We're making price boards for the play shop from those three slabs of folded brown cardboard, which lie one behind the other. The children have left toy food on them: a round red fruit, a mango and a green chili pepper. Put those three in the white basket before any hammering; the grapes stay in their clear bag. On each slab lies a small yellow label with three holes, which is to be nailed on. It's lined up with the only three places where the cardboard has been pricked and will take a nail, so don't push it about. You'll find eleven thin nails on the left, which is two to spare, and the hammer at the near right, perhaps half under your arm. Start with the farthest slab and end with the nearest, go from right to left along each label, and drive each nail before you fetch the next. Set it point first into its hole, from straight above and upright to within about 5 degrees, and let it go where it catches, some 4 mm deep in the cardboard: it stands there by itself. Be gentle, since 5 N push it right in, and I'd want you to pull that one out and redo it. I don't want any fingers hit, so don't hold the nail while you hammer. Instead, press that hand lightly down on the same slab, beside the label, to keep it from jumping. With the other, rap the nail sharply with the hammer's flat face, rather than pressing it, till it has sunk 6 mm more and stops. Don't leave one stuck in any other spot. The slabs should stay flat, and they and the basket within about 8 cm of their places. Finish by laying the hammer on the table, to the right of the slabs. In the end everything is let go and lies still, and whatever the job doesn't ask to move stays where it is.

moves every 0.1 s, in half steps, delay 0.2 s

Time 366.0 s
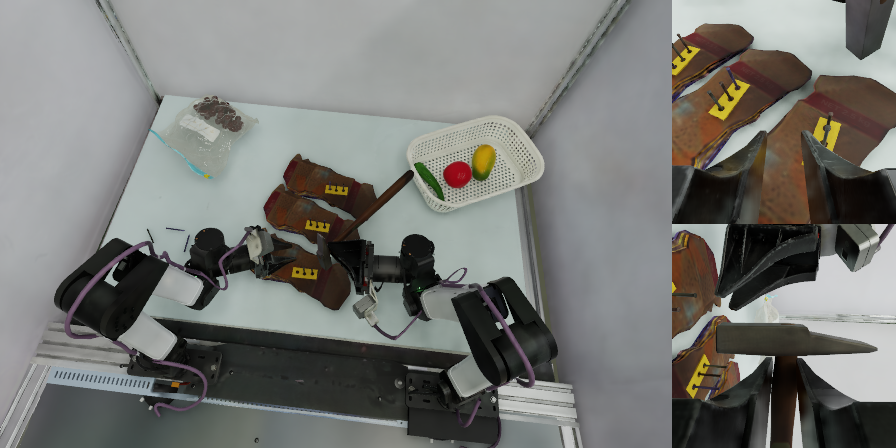C562 R499697338401508508492400501020 L480717347594519529527511404024

R447506509 L492550505487518509488
R453506511498498500490 L494548499489514507493
R467510507 L495540492488510505495
R477514506 L497534490490508505500
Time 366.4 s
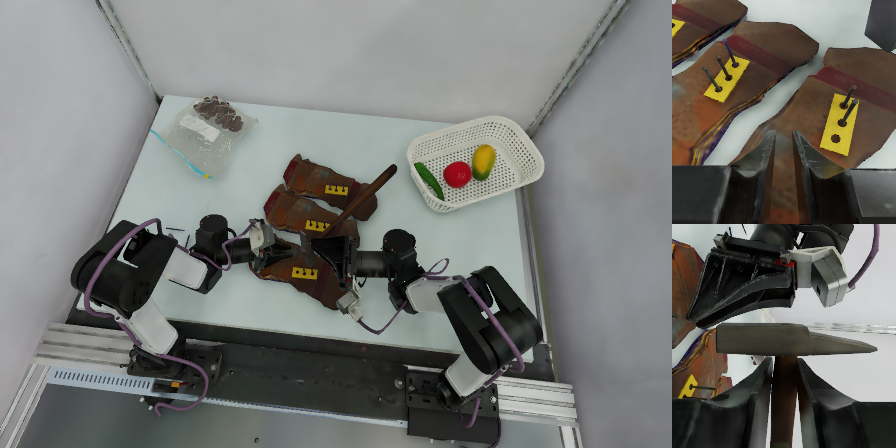C562 R492698339401509506491400501020 L478724350594525522521506403012

R484512504 L498522496494506503500
R486508501506500503490 L500514500496504500500
R488498499507500505490 L500510502
R488488497509498505490 L500510502
